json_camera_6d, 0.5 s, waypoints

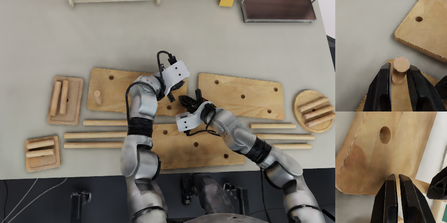R 46 -41 732, -62 -42 67, -20 -74 -64, 3. L 43 -97 714, 61 -23 76, 47 88 -11, 14. Camera 704, 16 -26 -95
{"right": {"position": [0.046, -0.041, 0.732], "rotation": [-0.762, 0.529, -0.374, -0.196, -0.739, -0.645], "gripper": 0.003}, "left": {"position": [0.043, -0.097, 0.714], "rotation": [0.641, -0.417, -0.644, 0.466, 0.879, -0.106], "gripper": 0.014}}

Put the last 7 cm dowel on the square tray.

{"right": {"position": [0.052, -0.020, 0.755], "rotation": [-0.770, 0.506, -0.388, -0.229, -0.788, -0.572], "gripper": 0.004}, "left": {"position": [0.058, -0.114, 0.676], "rotation": [0.625, -0.361, -0.692, 0.441, 0.895, -0.068], "gripper": 0.000}}
